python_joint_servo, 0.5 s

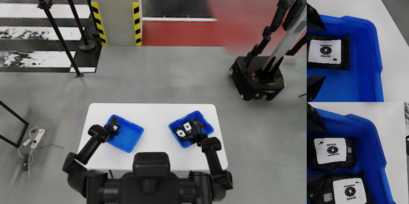R joints -13 -34 11 -82 -26 43 37, 496 -264 35, 47 53 -70, 47 -83 -31, 81. L joints -32 44 -38 -91 39 62 4, 539 323 55, 52 1 -85, -41 -87 -27, 85. Camera -120 -17 1431, 57 0 -82, 1 -100 0
right.servo_j([-0.219, -0.598, 0.189, -1.424, -0.456, 0.747, 0.651])
right.gripper.move(0.081)
left.servo_j([-0.566, 0.759, -0.672, -1.590, 0.682, 1.075, 0.067])
left.gripper.move(0.085)

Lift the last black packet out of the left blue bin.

right.servo_j([-0.222, -0.598, 0.192, -1.420, -0.455, 0.744, 0.655])
right.gripper.move(0.082)
left.servo_j([-0.632, 0.680, -0.750, -1.367, 0.614, 0.942, -0.044])
left.gripper.move(0.084)
